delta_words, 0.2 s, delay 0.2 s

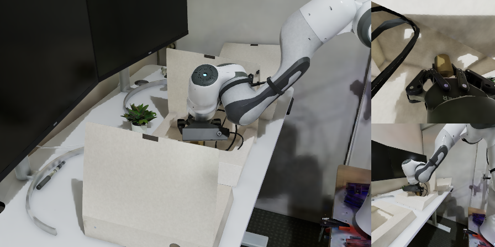R 46 711 1154, -2 86 50, -100 0 -4, 53. Camera 745, 0 50 87, 100 -1 0

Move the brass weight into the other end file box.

R right 1 up 4 away 3 tipaway 0 close 19
